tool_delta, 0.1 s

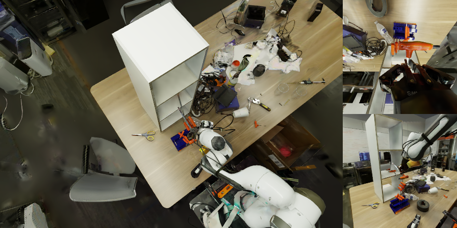R 131 1226 287, -25 89 38, -82 1 -57, 11. Camera 1627, 0 95 31, 100 0 0

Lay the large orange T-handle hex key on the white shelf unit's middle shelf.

R487504488498497499489
